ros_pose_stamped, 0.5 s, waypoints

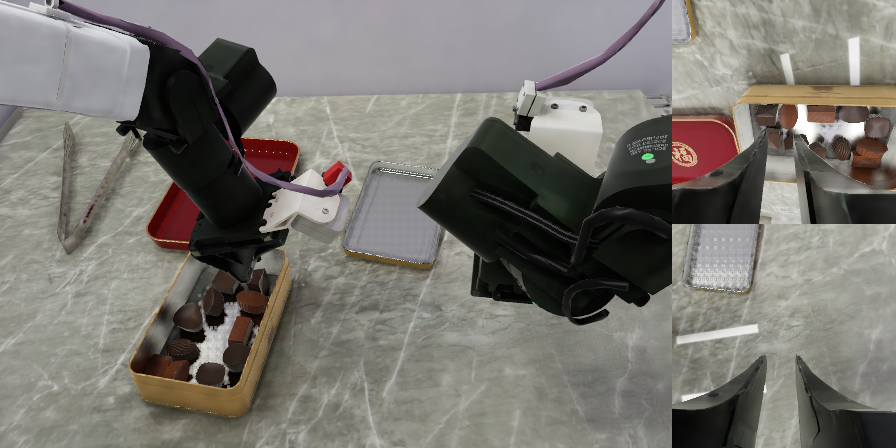R 214 -139 138, 81 -12 -58, -15 -99 1, 27. L 274 111 79, 3 -39 -92, -97 20 -12, 27. Camera -138 12 516, 73 2 -68, 0 -100 -2
right_pose: {position: {x: 0.2139, y: -0.1387, z: 0.1381}, orientation: {x: 0.886, y: -0.063, z: 0.457, w: 0.038}}
right_gripper: {position: 0.0267}
left_pose: {position: {x: 0.2742, y: 0.1109, z: 0.0794}, orientation: {x: 0.610, y: -0.767, z: 0.168, w: 0.112}}
left_gripper: {position: 0.0272}

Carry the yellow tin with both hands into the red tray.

right_pose: {position: {x: 0.2078, y: -0.0286, z: 0.1382}, orientation: {x: 0.872, y: -0.080, z: 0.482, w: 0.028}}
right_gripper: {position: 0.0259}
left_pose: {position: {x: 0.2749, y: 0.1564, z: 0.1093}, orientation: {x: 0.833, y: -0.489, z: 0.245, w: 0.084}}
left_gripper: {position: 0.0261}
